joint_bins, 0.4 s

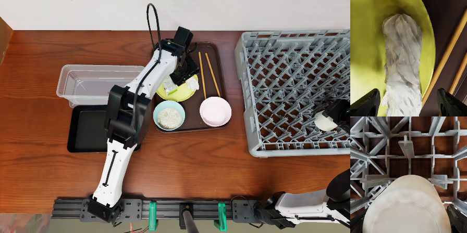R joints -40 99 67 -32 -2 3, 308 -515 108, 35 -27 -90, -67 -74 -5, 64. L joints -24 143 124 -52 15 -54, 495 -17 51, 19 -36 -91, 43 -81 41, 52. Camera 64 36 792, 33 1 -94, 1 -100 0

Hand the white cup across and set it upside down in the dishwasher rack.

128 131 122 138 128 128 145 127 132 129 132 128 127 147
